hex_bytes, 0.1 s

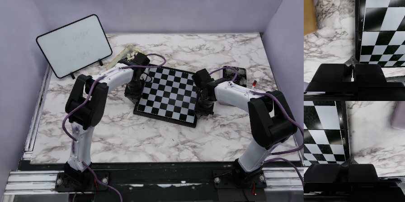R 217 937 445, 1 98 20, 97 4 -23, 0. L -71 938 520, 7 98 16, 97 -3 -25, 0. Camera 953, 1 88 48, 100 -1 0

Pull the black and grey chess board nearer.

7FC7EE800800800800FFF8008078028047F0801FFF
